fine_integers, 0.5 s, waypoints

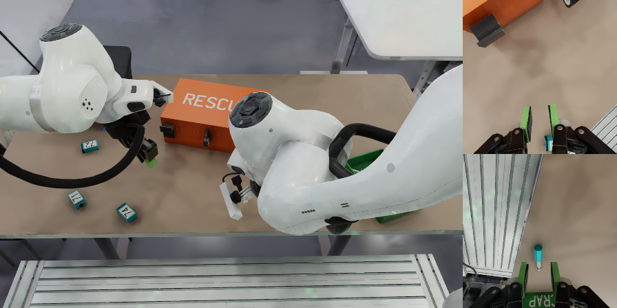R 285 -143 57, 11 -33 -94, 96 28 1, 28. L 406 187 84, 4 -24 -97, -64 -75 16, 22. Camera -135 12 713, 66 -3 -75, -2 -100 2
28550,-14303,5655,17081,22617,-2981,2846,40555,18731,8382,27527,-9923,1742,2225

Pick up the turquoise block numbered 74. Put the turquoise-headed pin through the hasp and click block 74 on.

28368,-14439,5569,16972,22541,-3350,2805,37782,19657,7688,30002,-5136,1800,2998
